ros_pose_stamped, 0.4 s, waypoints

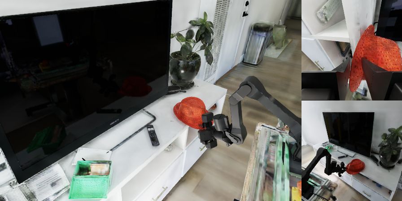R 401 -181 220, 68 -60 -41, 32 -26 91, 22. Camera 345 737 944, 31 -79 -54, -93 -38 2
pose: {position: {x: 0.4013, y: -0.1807, z: 0.2203}, orientation: {x: 0.762, y: 0.353, z: 0.219, w: 0.497}}
gripper: {position: 0.0221}

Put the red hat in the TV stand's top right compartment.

pose: {position: {x: 0.4039, y: -0.1836, z: 0.2459}, orientation: {x: 0.749, y: 0.348, z: 0.225, w: 0.517}}
gripper: {position: 0.0219}
